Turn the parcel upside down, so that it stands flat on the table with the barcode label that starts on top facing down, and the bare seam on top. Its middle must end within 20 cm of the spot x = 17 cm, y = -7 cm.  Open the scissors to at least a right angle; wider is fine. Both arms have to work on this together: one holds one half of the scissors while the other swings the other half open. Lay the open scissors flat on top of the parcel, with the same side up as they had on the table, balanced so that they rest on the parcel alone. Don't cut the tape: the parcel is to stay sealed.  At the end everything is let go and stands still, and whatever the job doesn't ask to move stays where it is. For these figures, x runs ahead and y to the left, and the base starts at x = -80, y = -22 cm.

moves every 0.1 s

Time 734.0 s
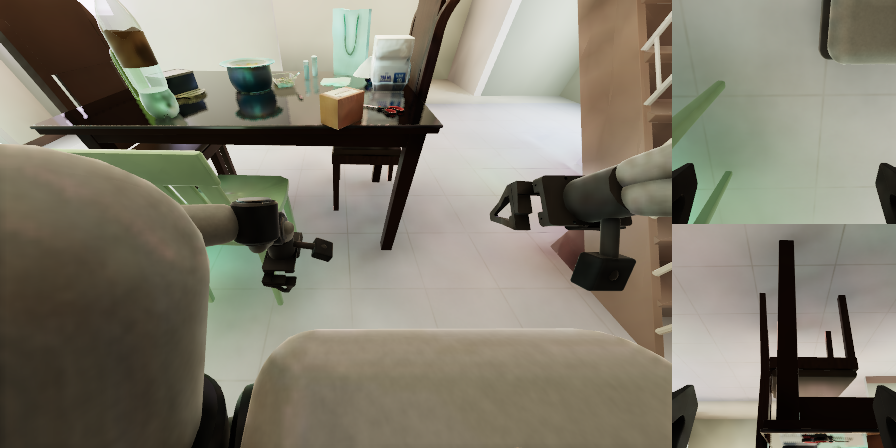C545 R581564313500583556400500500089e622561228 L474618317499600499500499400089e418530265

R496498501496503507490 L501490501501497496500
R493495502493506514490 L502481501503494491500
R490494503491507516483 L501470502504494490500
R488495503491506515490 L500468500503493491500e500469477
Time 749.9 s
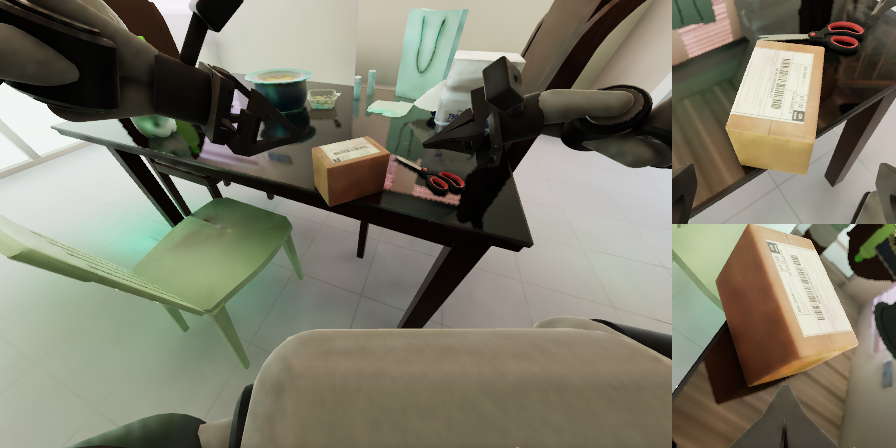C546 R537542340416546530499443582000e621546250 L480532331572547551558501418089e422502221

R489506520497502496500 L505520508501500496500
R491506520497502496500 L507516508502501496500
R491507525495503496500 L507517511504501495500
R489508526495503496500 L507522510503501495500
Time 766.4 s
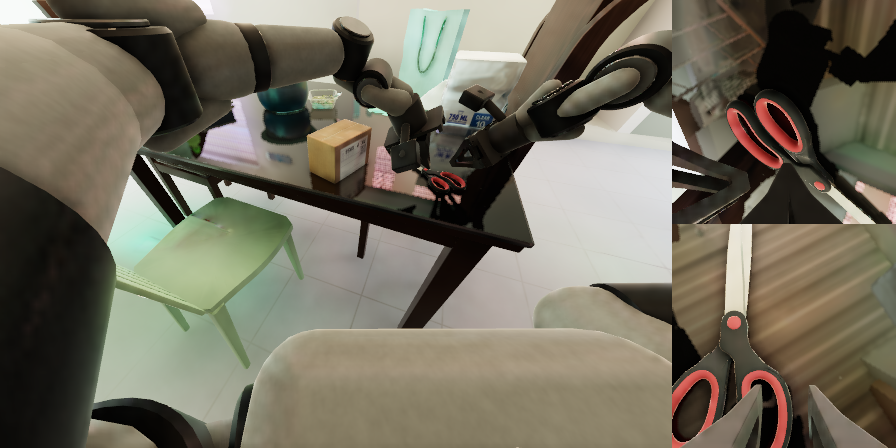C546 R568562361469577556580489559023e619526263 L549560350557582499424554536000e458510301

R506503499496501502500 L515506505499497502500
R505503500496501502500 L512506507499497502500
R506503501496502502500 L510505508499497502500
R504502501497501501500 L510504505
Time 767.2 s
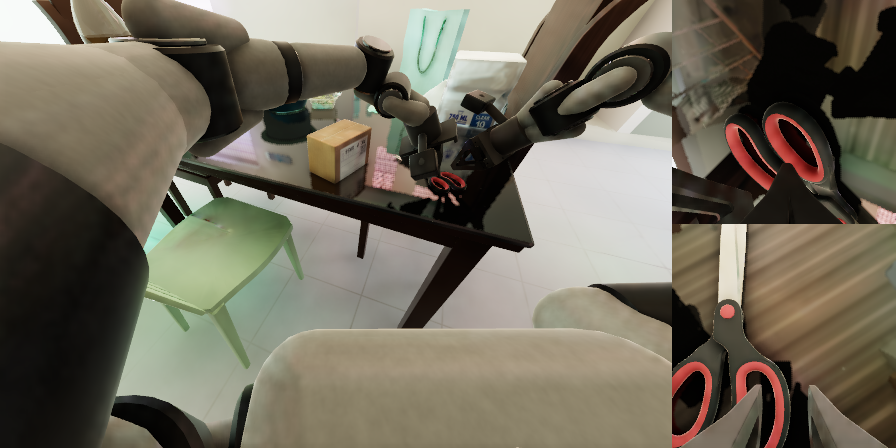C546 R569565361467580550580496560023e618525264 L556565351554584497420552531000e465513304

R503501501 L504500506
R503501501498501501500 L503500506501498501500
R502501500 L503500506
R502500500 L501498506
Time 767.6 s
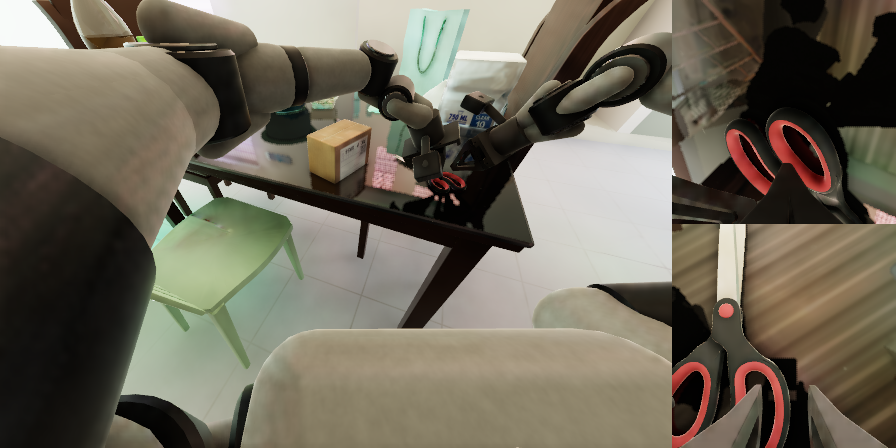C546 R569565361466580549580498560023e618525264 L558567350553585497420552531000e467514304

R502500500 L500497506
R503500500 L499497507
R503499500 L499497507
R502499501 L499497506
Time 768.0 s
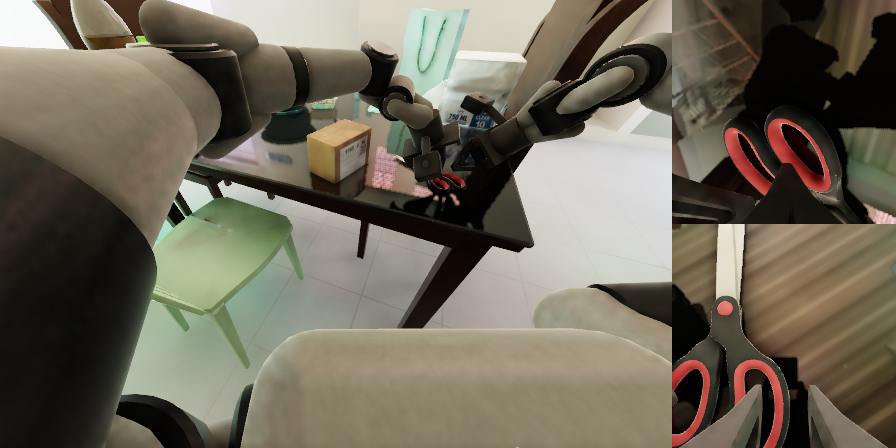C546 R570566361466581548581498559023e618525264 L557567351553585497420551530000e467514304

L499496504
L499497503
L499499502
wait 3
R500507498 L501503500
R501514495500500501500 L503506499
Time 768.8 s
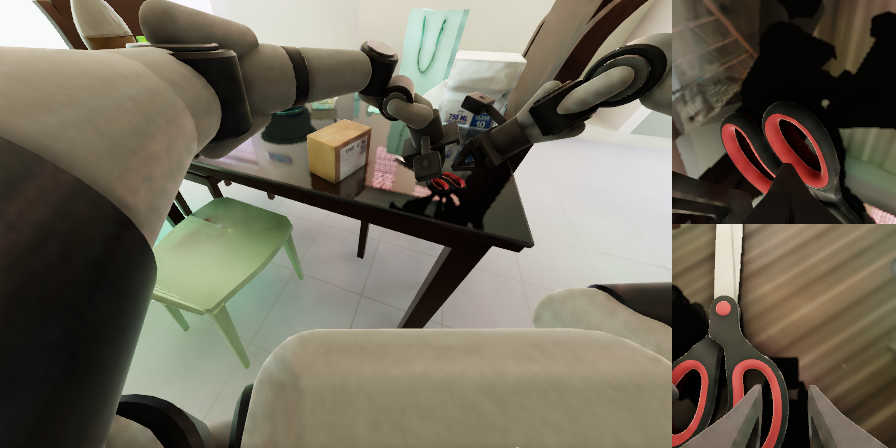C546 R570567360466581548581499559023e618525264 L557567352553585498419551530000e467514304

R501516496 L502508499
R501513500 L502509499
R500506502 L503508497
R500505501 L503507496
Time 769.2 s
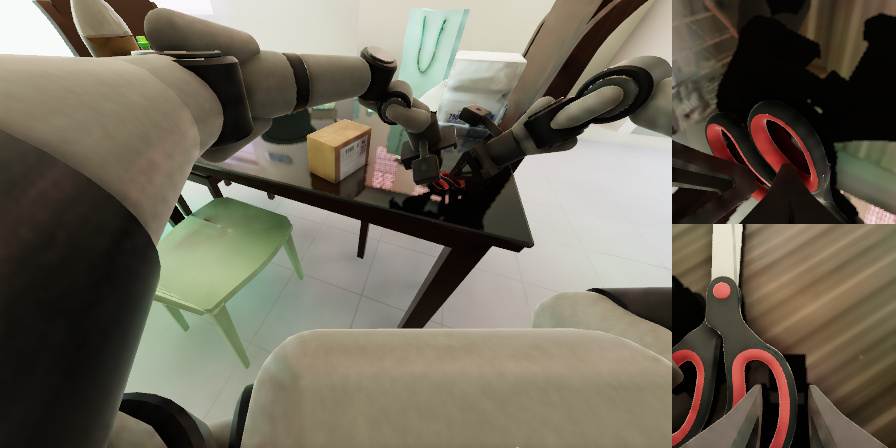C546 R570571360465581547581501559023e619528264 L557569353553585499419550529000e467515305

R501503501501500500495 L502506496
R501502501501500500495 L502505498
R500501501501500500479 L502503498
R500501501501500500483 L502502497
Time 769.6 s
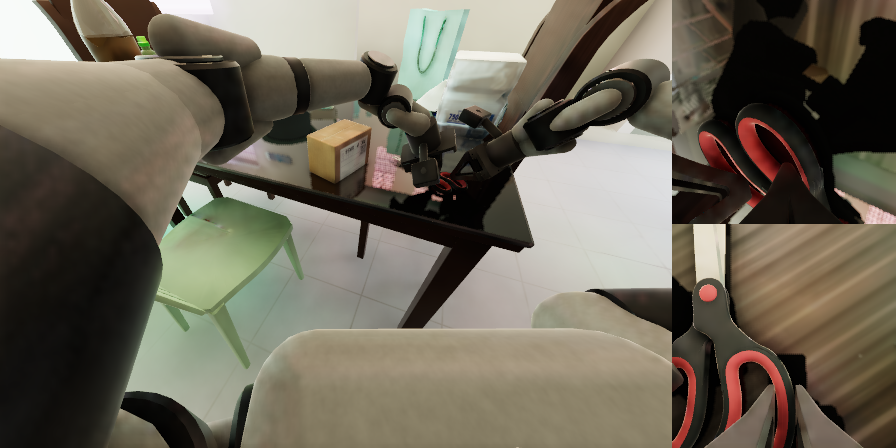C546 R570571360465581547581501559010e619528263 L557571352553585499419550530000e467516305

R500501501500500500491 L502501497
R500500501501500500491 L502501498
R500500500500500500491 L501502498
L499501498501502500500
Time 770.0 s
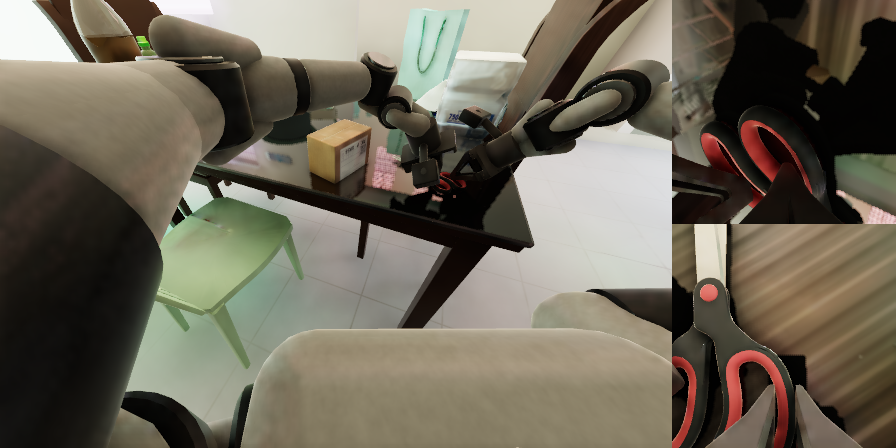C546 R570571360464580548581501559010e619528263 L558571352553585499419551530000e467516305

L497501498502503501500
L493500499505504502500
L490499498508505503500
L485499499511507504500
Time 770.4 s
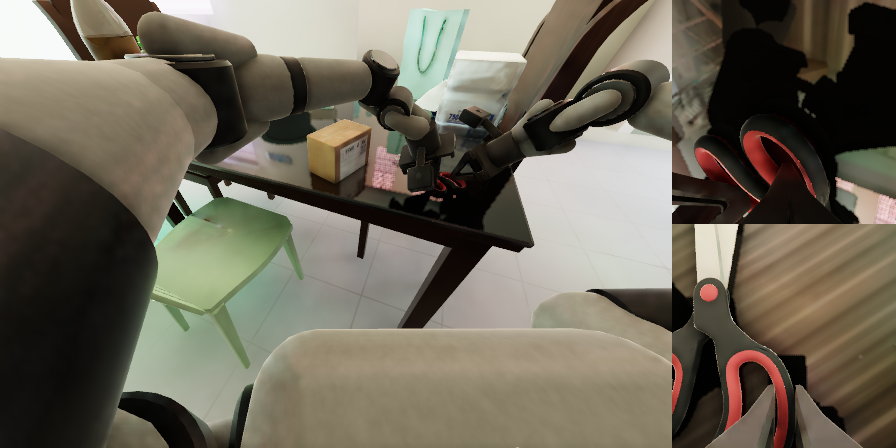C546 R570571360464580548581501559010e619528263 L556572351551586503420546539000e465515305

L483499502512508504500
L481498505513508504500
L481499506513507505500
L482498507512507506500
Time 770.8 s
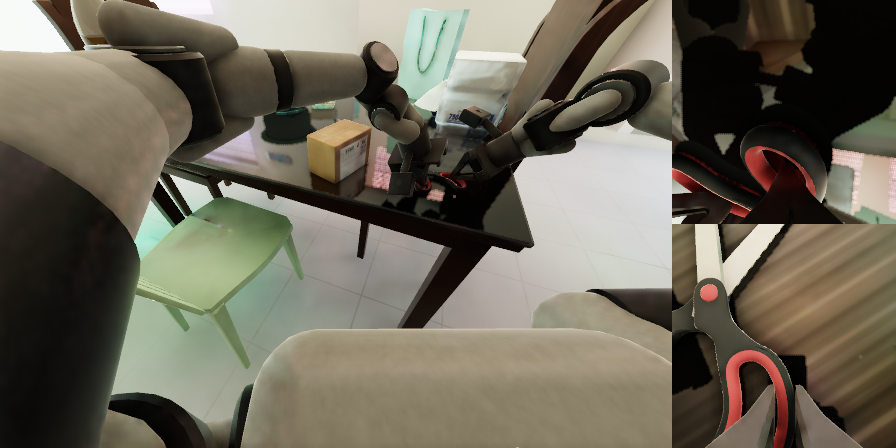C546 R570571360464580548581501559010e619528263 L549572352546588512423532555000e460514303

L483498508512508506500
L484499510512508506500
L484499511512508506500
L486498512512508506500
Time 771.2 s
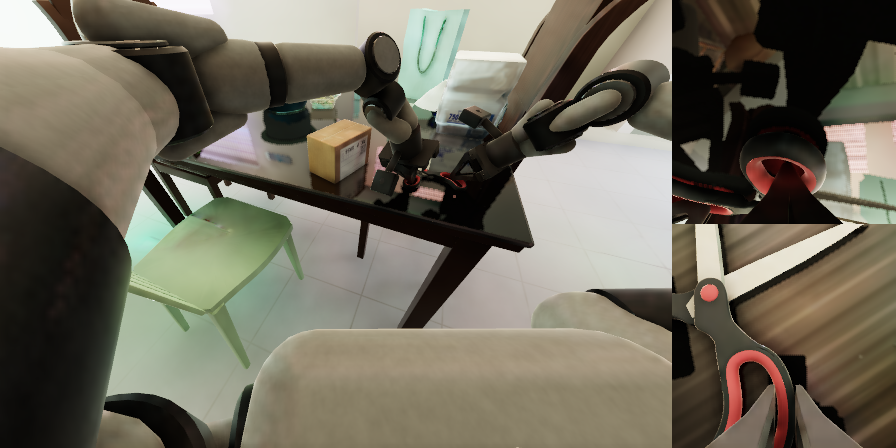C546 R570571360464580548581501559010e619528263 L544572356540589523428514568000e458513302

L488498512511508506500
L490499513510508507500
L492499514511508507500
L495499515511508507500
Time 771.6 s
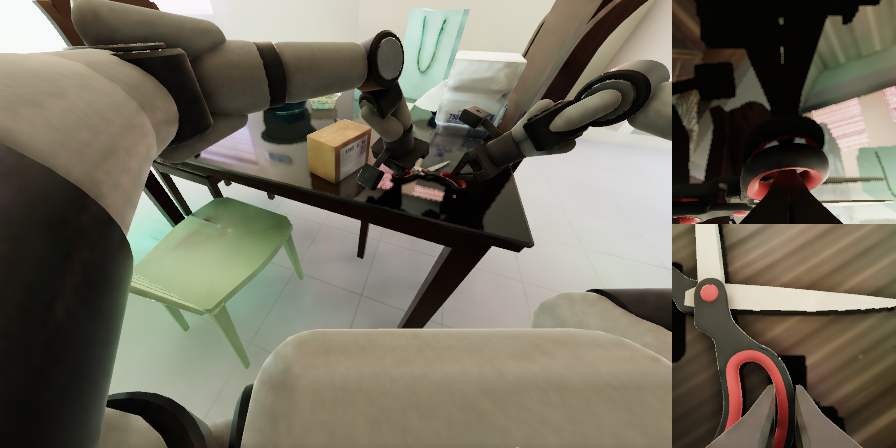C546 R570571360464580548581501559010e619528263 L539572363534588533436496577000e458514303

L498499513510509507500
L500499514510508508500
L499498517511508508500
L500498516510506507500
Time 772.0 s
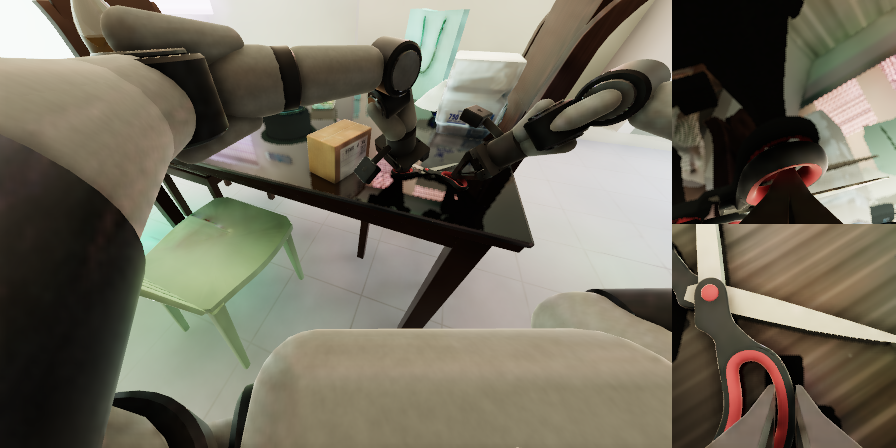C546 R571571361466580549581499558010e619528263 L540572367530586540449479583000e461515304

R498501499 L499498515508504505500
R497501499 L497493511505501503500
R497500499 L496488507503499501500
R497498499 L493476500
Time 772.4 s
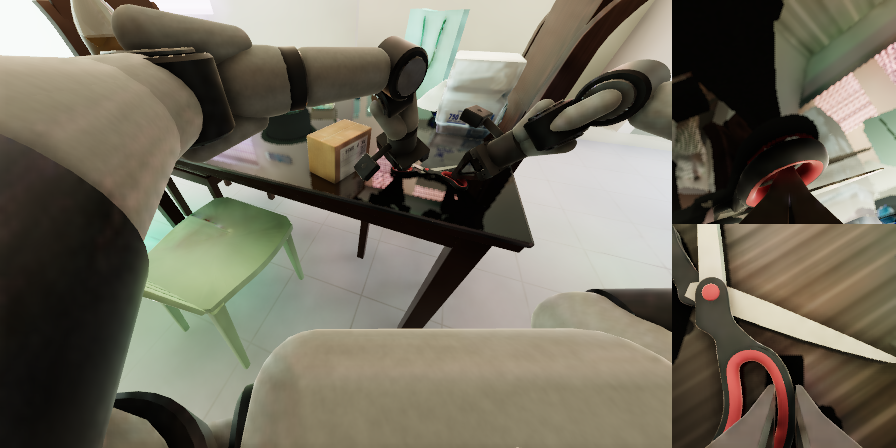C546 R571571360465580548581500558010e619528263 L540571368528586542452475584000e462514303

R498496499 L490468494
R501493500 L487462488503499500500
R503488502 L485469481
R502487503 L484476482
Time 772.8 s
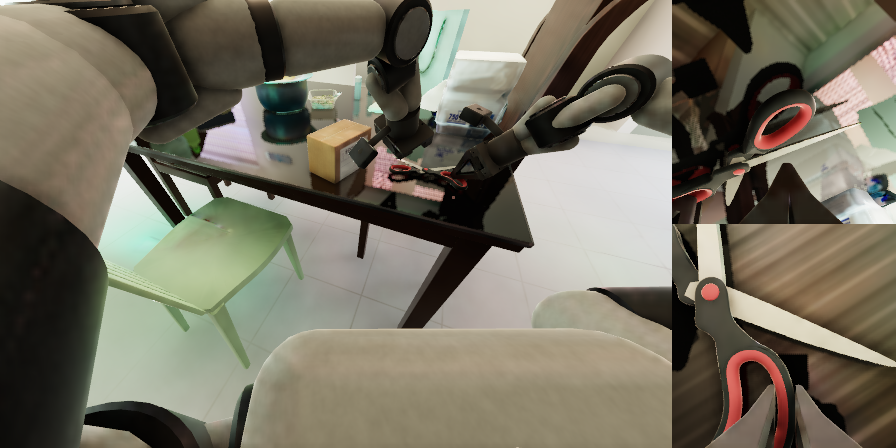C546 R570570359464581547581502559010e619527263 L536559362529585543452473584000e457507299

R502487503 L483478484
R503488502 L485482484e486481482
R503488503 L487484485e489483483
R503489503 L489486489
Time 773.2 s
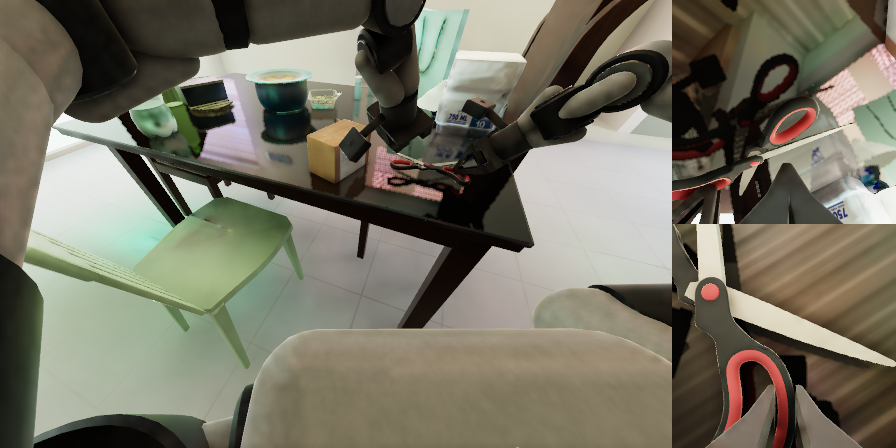C546 R570567359464581547581502559010e619526264 L531553355528585544452473583000e452501293

R503491503 L492490491
R503491503 L492492494
R503491503 L494494494
R502491503 L494495495
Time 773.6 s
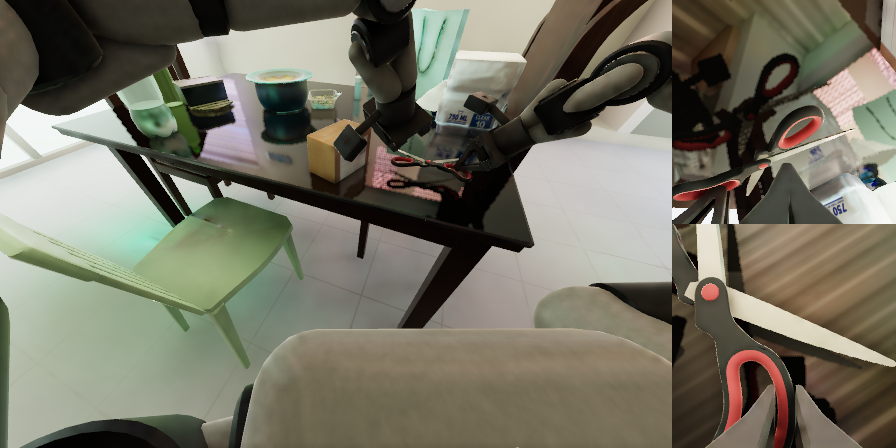C546 R570565359464581547581502559010e619525264 L529551352528585544452473583000e449499291

R502492502 L496495496
R503492502 L496495497
R503492503 L496495497
R503492503 L496496497
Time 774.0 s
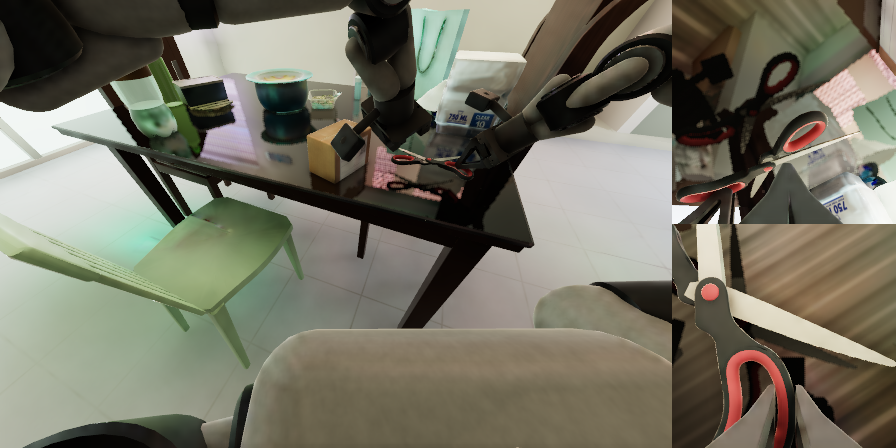C546 R570564359464581547581502559010e618525264 L528549350528585544452473583000e448498289

R502493503 L496496497
R502494502 L498497498
R503494503 L498497500
R503495503 L499498501
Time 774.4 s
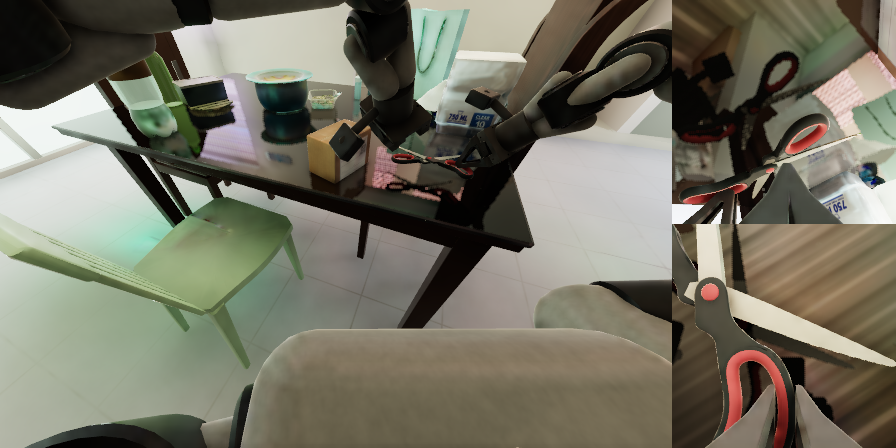C546 R570563359464581547581502559010e618524264 L528549349528585544452473583000e447498288

R503496503 L499498501
R503496503 L499498501
R503496503 L499498501
R502497502
R501498501
hold
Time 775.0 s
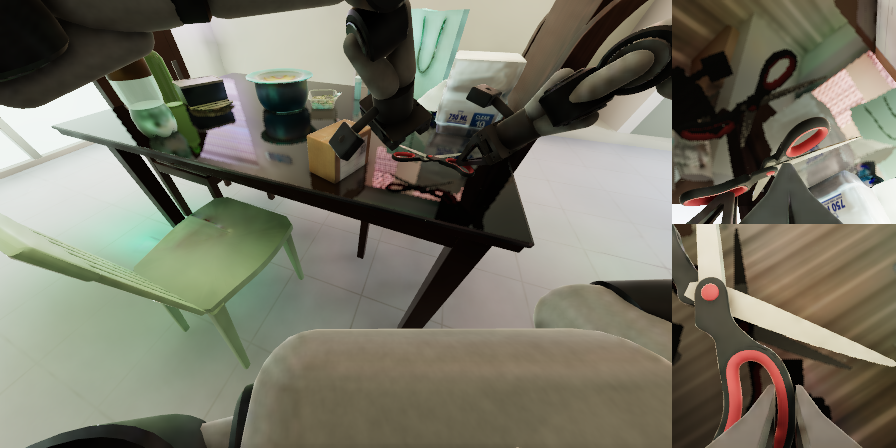C546 R570562360464580547581501559010e618524264 L528549350528585545451472583000e447497288

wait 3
R500492501
R500484501
R494472502501496500492
R488466503500492500492
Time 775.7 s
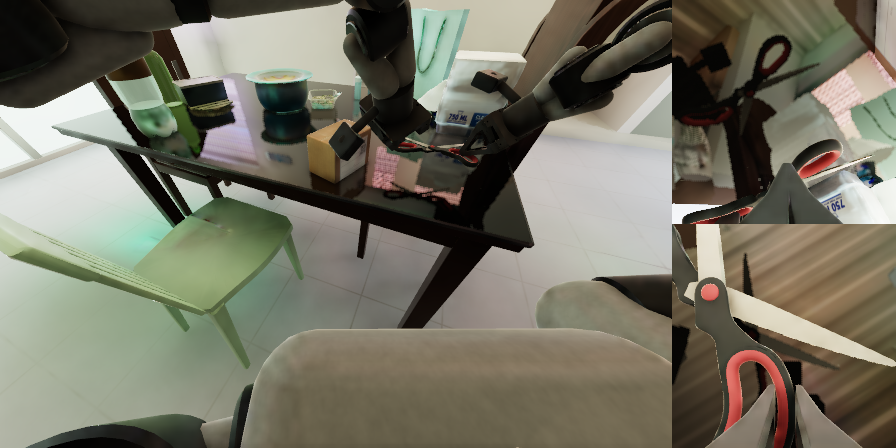C546 R569554360463580546579501561010e616519265 L528549350528585545451472583000e447497288

R480462508501489499492
R473462511501488499492
R468470512500489500492
R468478513500490500492
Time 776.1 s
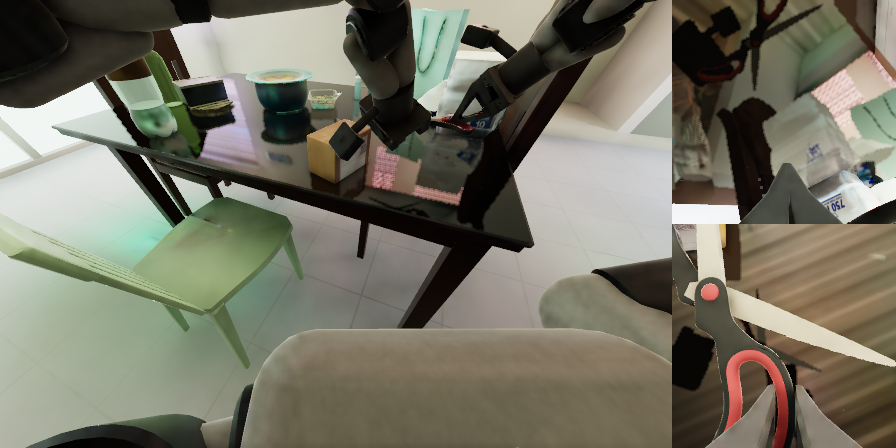C546 R559541365457580541569500572010e609507269 L528549350528585545451472583000e447497288

R472486511500492500492
R471490511500492500492
R468491513500491500492
R468493511500491500492
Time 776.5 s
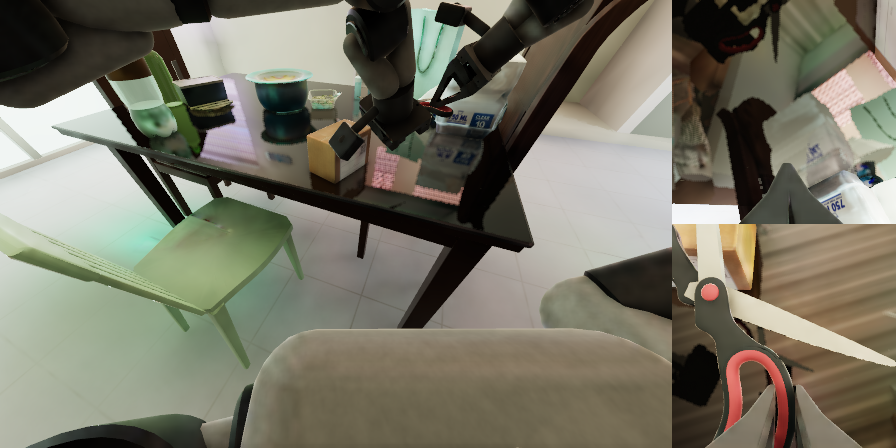C546 R547535370454580537561498579010e600499275 L528549350528585545451472583000e447497288

R468498511499491500492
R466501513499491501492
R468502512499492501492
R467506511498491500492
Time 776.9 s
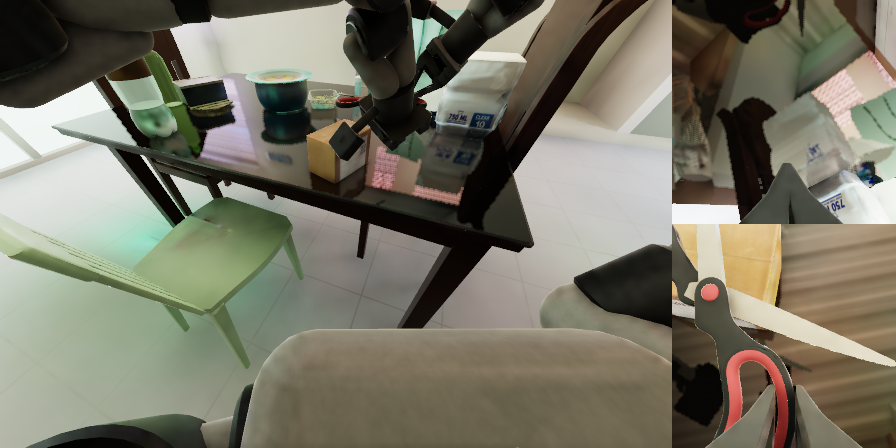C546 R535533375450580532552499586010e591496281 L528549350528585545451472583000e447497288

R466507513499490501492
R468509511499491500492e481506520
R473513509499491500492
R478515509499491500492
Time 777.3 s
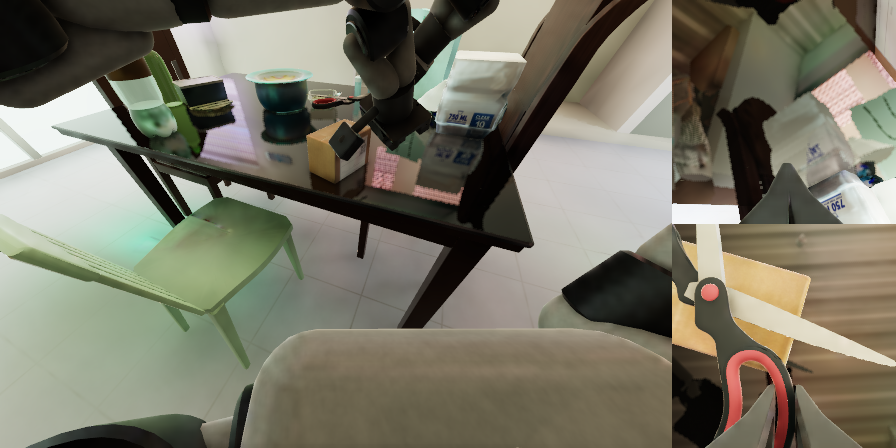C546 R522535379445580525540499592010e584497288 L527549350528585545451472583000e447497288

R482516508498493500492
R490511505499496500492
R494510504499496500492e499511509
R495511503499495501492e501513509
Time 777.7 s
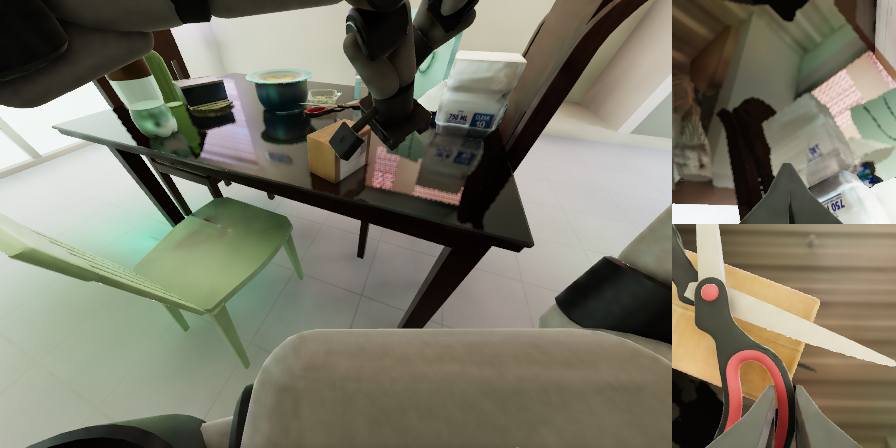C546 R518538381444580521534499594010e580499292 L527549350528585545451472583000e447497288

R495513502499495501492
R495513502499496500492
R495509501499496500492
R498507501
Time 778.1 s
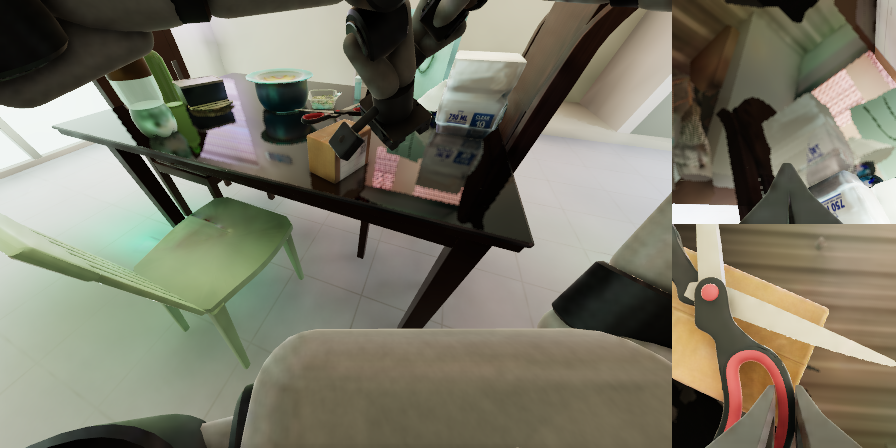C546 R516541382443580518529500596010e580501294 L527549350528585545451472583000e447497288

R500508501
R500509501e504511504
R500510501e505512505
R500508500
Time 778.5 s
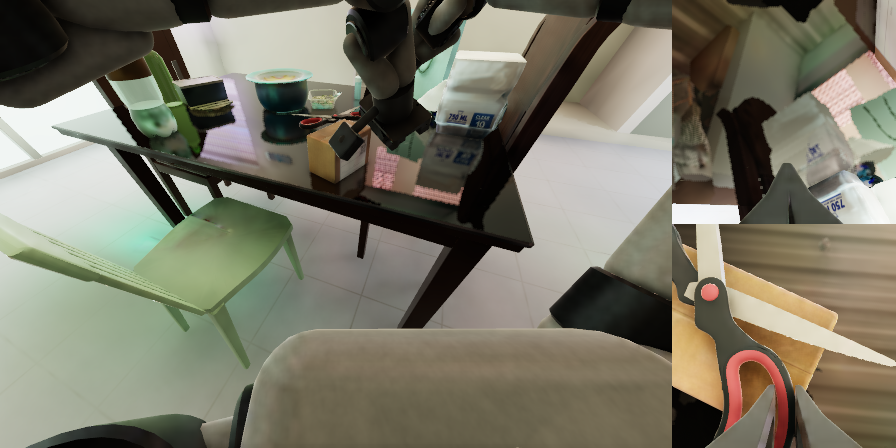C546 R514544381443580516528500596010e580504295 L527549350528585545451472583000e447497288

R503505501
R502502501
R502502501
R502502501
R502501501
R502501501
R502501501
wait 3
R503504500
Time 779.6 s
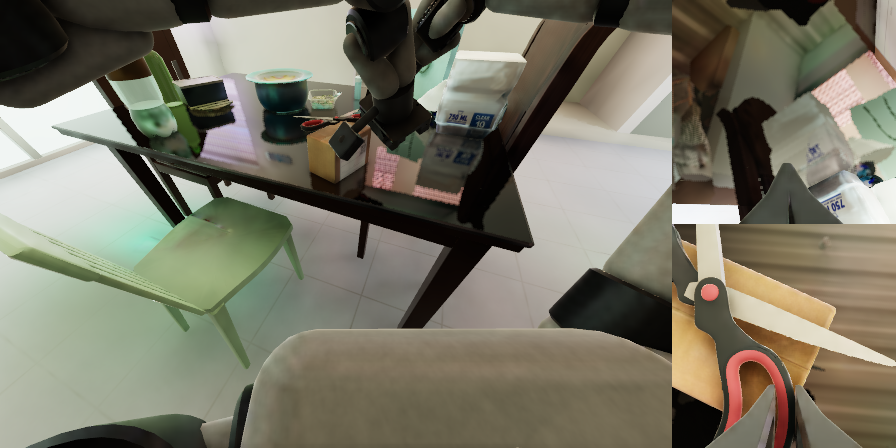C546 R515545382443580517528500596010e581505295 L527549350528585545451472583000e447497288

R505508500
R504509500
R500509499
R499506500
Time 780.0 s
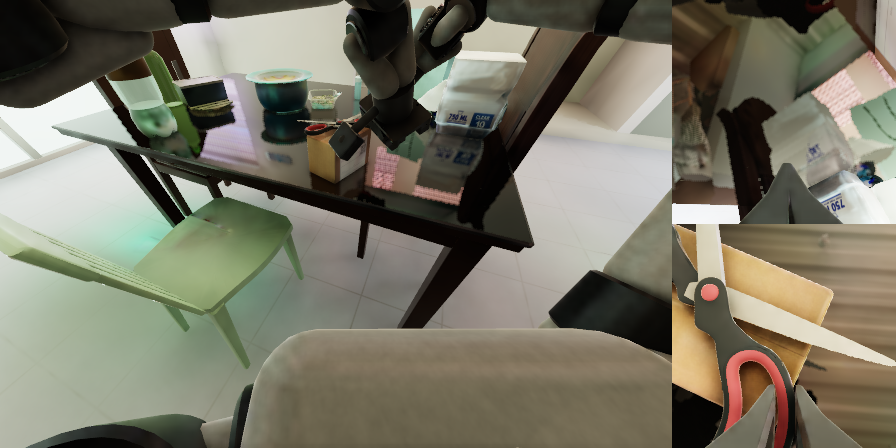C546 R517547382443581517529501596010e582506295 L527549350528585545451472583000e447497288

R499504500
R499502500501499500514
R498501499501499500511e502506501
R498500499500499500509e502505502
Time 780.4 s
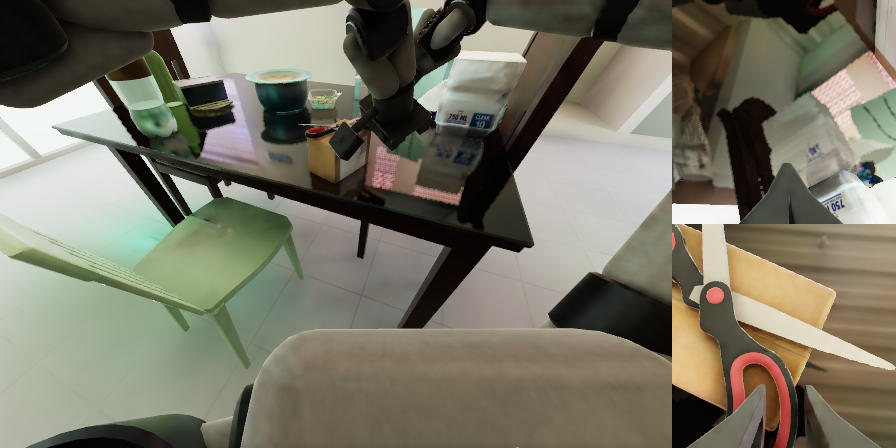C546 R516548382443580517528500596019e583507296 L527549350528585545451472583000e447497288

R499502499
R501503500
hold
R498496499
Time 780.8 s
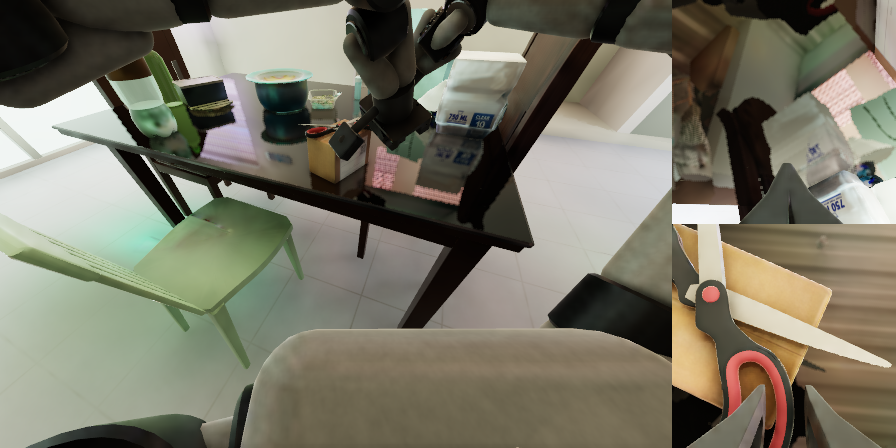C546 R517548382443580517529500596019e583507296 L527549350528585545451472583000e447497288

R499492499
R500484500
R499476499
R499467496
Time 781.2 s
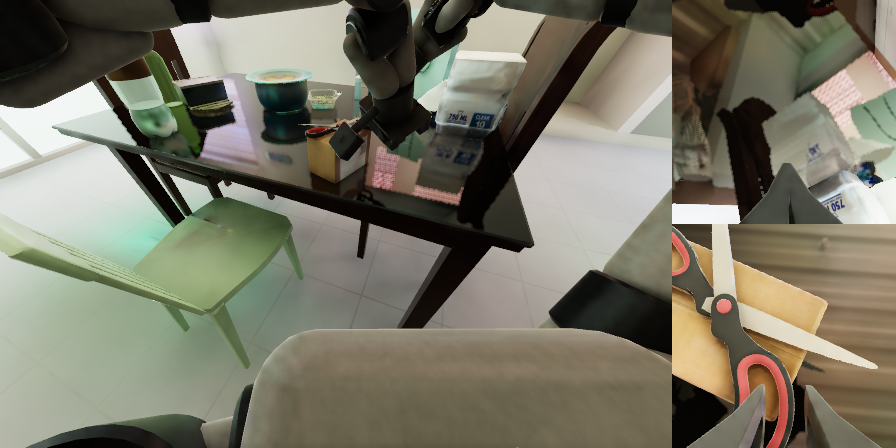C546 R517541382443580517528500596019e582505295 L527549350528585545451472583000e447497288

R499462492
R499462481
R499465471
R499479478e511495488
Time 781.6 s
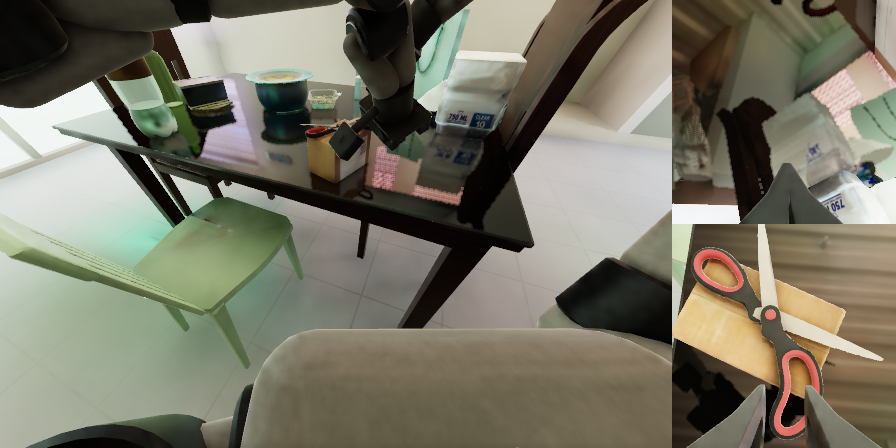C546 R516528374444581517528500596019e582499290 L527549350528585545451472583000e447497288

R500490493e506501496
R502501500
R503505500
R502503500
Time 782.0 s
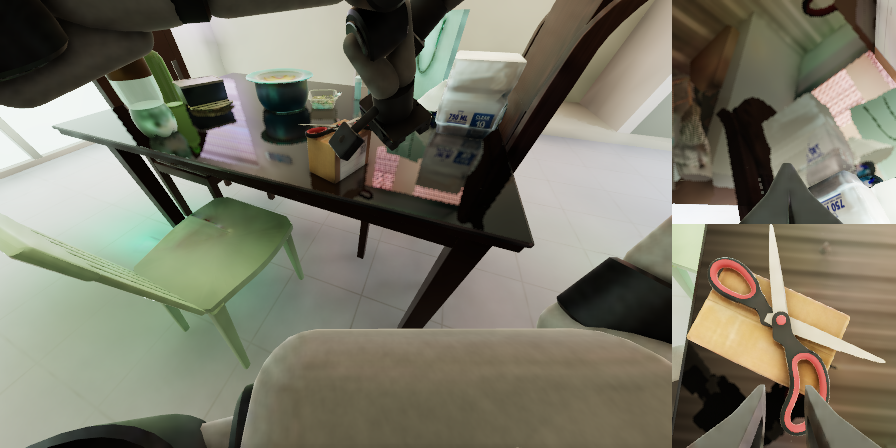C546 R516526373443580517528499596019e583499290 L527549350528585545451472583000e447497288

R501502500
hold
hold
hold
